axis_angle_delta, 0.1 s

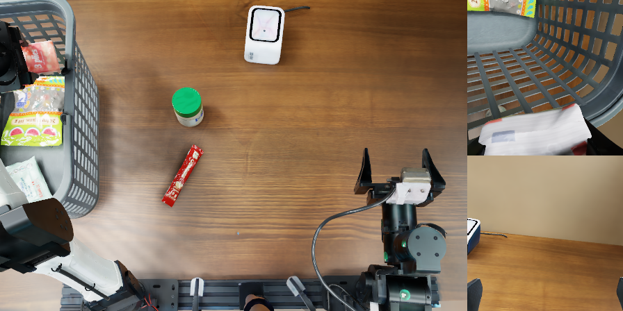R 244 -272 200, 100 -8 1, -8 -98 17, 101. L 394 381 304, 46 -6 -88, 88 11 46, 46. Camera 30 29 904, 30 0 -95, -2 -100 -1

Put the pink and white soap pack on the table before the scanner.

right position: 0.0 0.0 0.0
left position: -0.9 -4.6 4.3; rotation: 0.14 -0.72 -0.68 6.3; gripper: 4.2
